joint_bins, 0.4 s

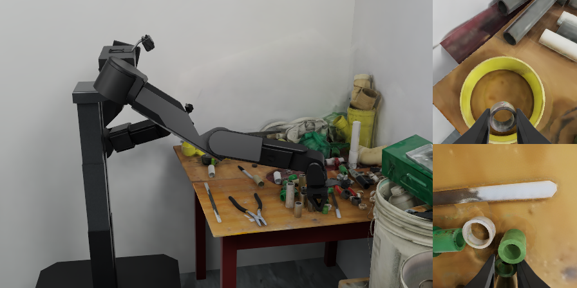R joints -58 12 19 -22 -34 -12 68, 638 -301 20, 19 9 -98, -33 -93 -15, 20. L joints -16 -2 -8 124 -23 52 -72, 263 305 80, 50 53 -69, 73 -68 0, 24. Camera 84 -1758 797, 13 93 -34, 99 -14 0

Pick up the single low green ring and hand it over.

128 128 128 127 128 128 128 37 128 128 129 128 128 127 128 48
